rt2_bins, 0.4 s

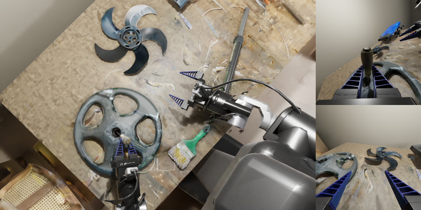R 344 -225 160, 96 14 -26, 14 -99 1, 103. L 391 82 181, 62 -78 3, -73 -59 -35, 26. Camera 307 -32 1166, 5 -8 -100, -83 -56 0

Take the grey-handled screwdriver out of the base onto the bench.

0 128 128 128 128 128 128 0 107 125 175 128 128 128 255
